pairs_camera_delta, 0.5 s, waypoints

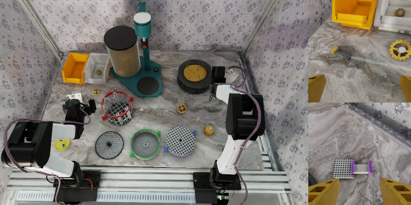R 381 -90 975, 56 -14 81, 68 64 -36, 50. L -383 1 946, -26 -49 83, 96 -19 20, 93. Camera 877, -2 -48 -88

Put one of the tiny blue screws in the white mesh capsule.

R: position x=+23 y=-5 z=+27 rotation rx=+0.8 ry=+0.7 rz=+0.6 grip=-1 | L: position x=+0 y=+0 z=+0
